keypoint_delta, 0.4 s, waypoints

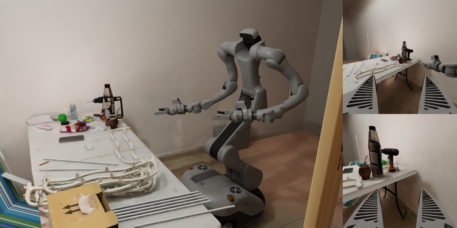R -113 851 2391, -94 21 28, 28 0 96, 104. L 301 699 1896, -91 14 39, 40 0 92, 119. Base. Camera 941, 0 34 94, 100 0 0

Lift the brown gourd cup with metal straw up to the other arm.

R500500500499500496502500504 L500500500500500500500500500 B520506494
